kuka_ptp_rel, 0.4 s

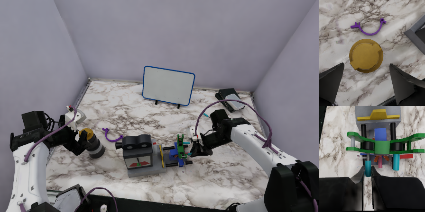R joints 15 89 62 -59 -50 -85, 234 -133 123, -16 75 -64, 98 21 0, 10. L joints 33 58 49 -52 45 51, 230 342 172, 67 -39 -64, -51 -86 0, 87. Camera -77 5 810, 63 4 -78, 9 -100 3

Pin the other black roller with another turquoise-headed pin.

R: PTP_REL {A1 0.80, A2 -1.78, A3 -1.89, A4 3.43, A5 0.42, A6 4.03}
R: GRIP(0.0)
L: GRIP(86.6)
